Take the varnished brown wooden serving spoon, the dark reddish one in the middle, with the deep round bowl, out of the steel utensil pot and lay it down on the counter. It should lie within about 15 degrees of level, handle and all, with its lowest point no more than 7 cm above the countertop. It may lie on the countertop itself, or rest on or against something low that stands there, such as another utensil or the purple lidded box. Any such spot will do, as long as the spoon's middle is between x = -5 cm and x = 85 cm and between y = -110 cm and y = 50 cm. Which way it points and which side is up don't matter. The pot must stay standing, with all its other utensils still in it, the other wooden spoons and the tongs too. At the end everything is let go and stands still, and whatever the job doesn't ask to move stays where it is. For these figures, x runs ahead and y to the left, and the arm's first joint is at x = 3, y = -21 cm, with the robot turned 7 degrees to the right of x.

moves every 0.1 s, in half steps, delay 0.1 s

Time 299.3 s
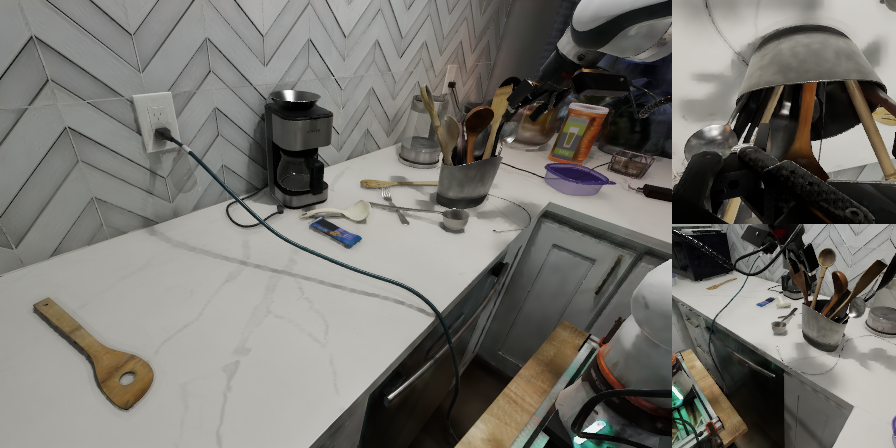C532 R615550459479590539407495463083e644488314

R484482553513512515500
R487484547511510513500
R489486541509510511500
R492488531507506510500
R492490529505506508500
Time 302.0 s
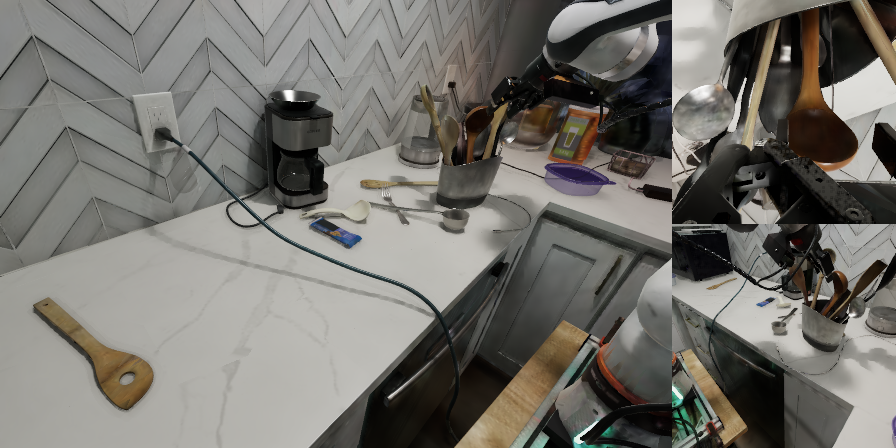C532 R610551475473581552405485474055e641487324

R489572521500500496484
R489568521502500498494
R489566521
R491564521
R491558521
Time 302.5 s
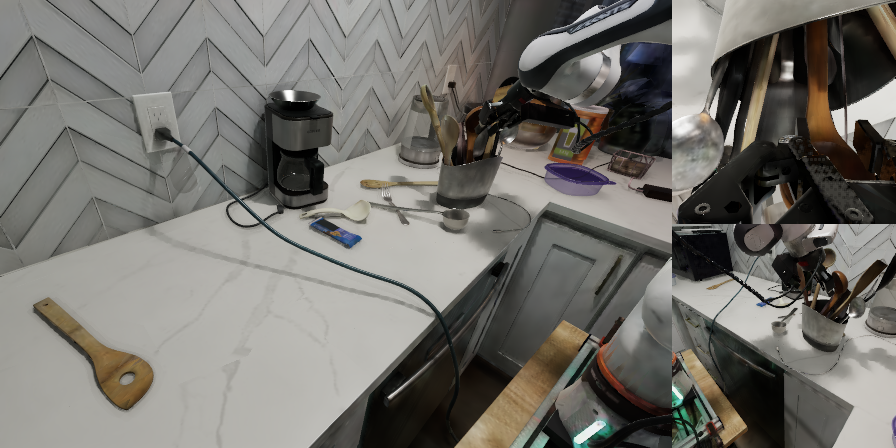C532 R607564480474581553404485476035e637486333

R493550519
R495538516
R495530514
R497522514
R497518512
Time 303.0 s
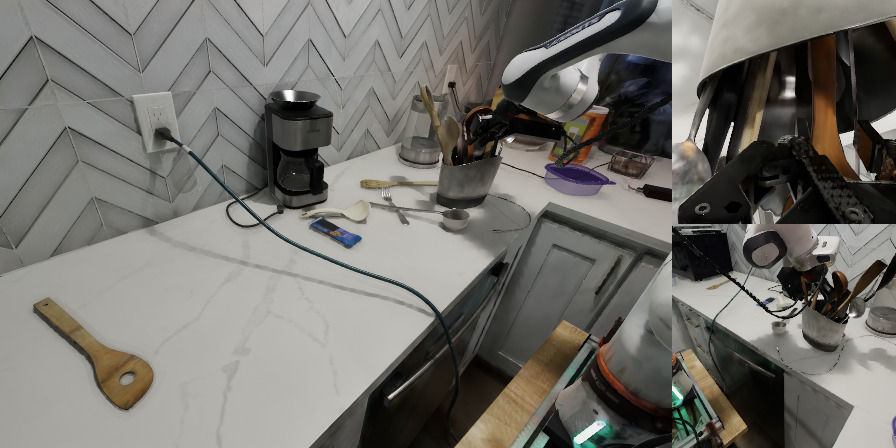C532 R605572484474581553404485477035e633486339

R499512510
R499512510
R499514510
R499516512
R501514510
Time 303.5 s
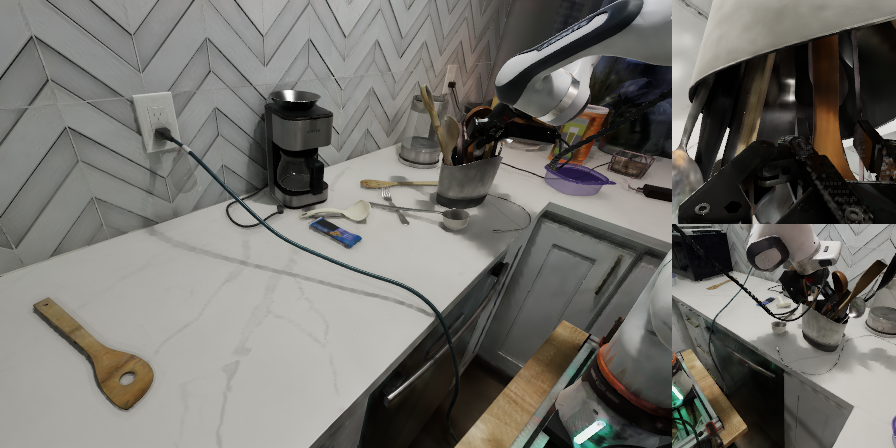C532 R604575485474581553404485476035e631486342

R502510506
R502504504
R502500502502498496465
R502500500502498496465
R502500500502496496468
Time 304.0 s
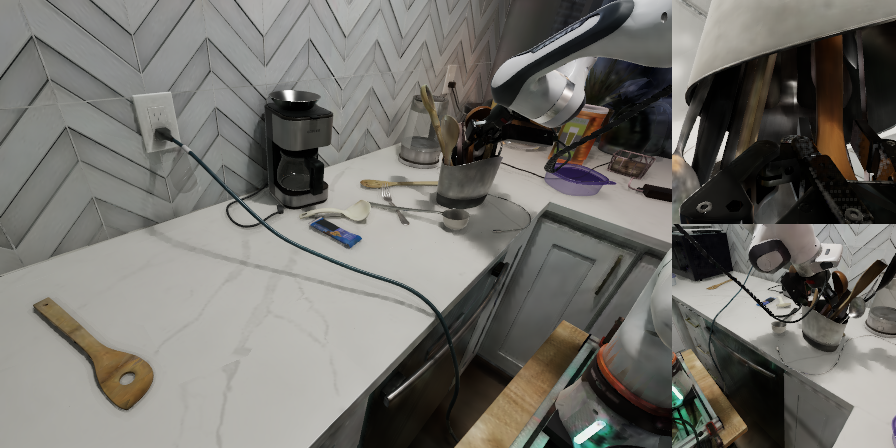C532 R604576487475581553404485477028e630486344

R502502498500496496476
R502502498500498498476
R502502498500498498476
hold
hold
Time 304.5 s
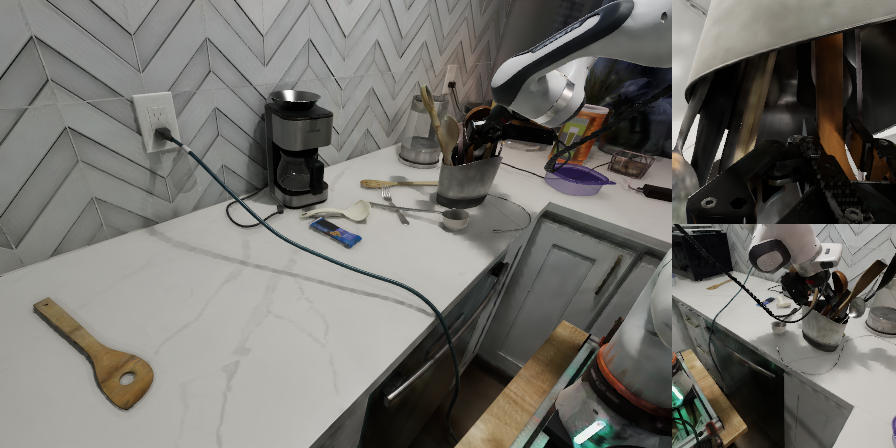C532 R604576487475581553404486476024e630486344

R504502500
R504502500
R504502500
R504502500
R504502500
R504502500
R504502500
R504502500
hold
R504490498504500500490
R504480496508502501490
R504466498510502503490
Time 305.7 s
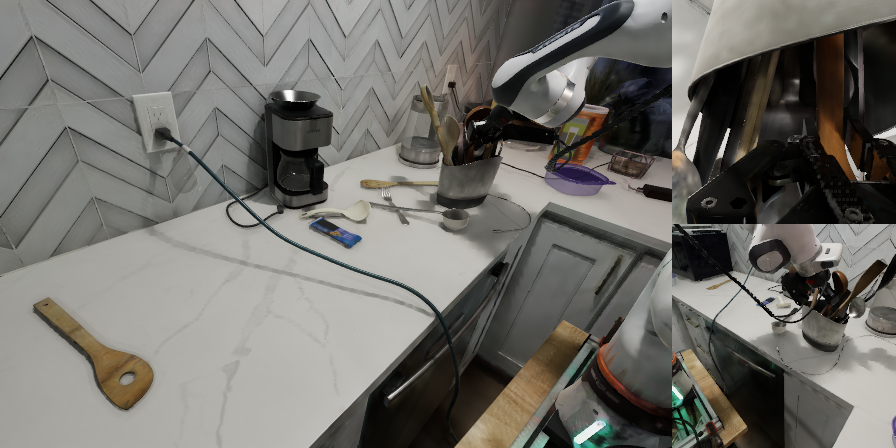C532 R604576487475581553404487475024e630486343

R502454498514502505490
R500442502513502507490
R500434506511502507490
R499422514508502505490
R494412523506502506490
